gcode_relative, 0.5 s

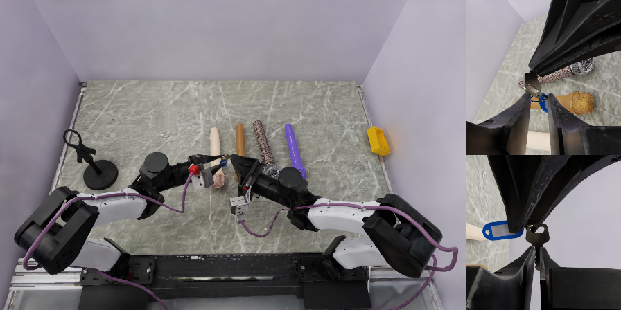R 259 -21 199, 47 88 -7, 9 3 100, 6. L 265 15 187, 33 -94 -2, -78 -26 -57, 19. Camera -181 9 964, 51 -3 -86, -2 -100 3

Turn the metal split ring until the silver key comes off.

T1 G91 G1 X-1.2 Y1.3 Z0.7 A0.0 B0.0 C0.0 S0.0
T2 G91 G1 X-0.6 Y-0.9 Z1.6 A-0.2 B-0.4 C-0.1 S5.5
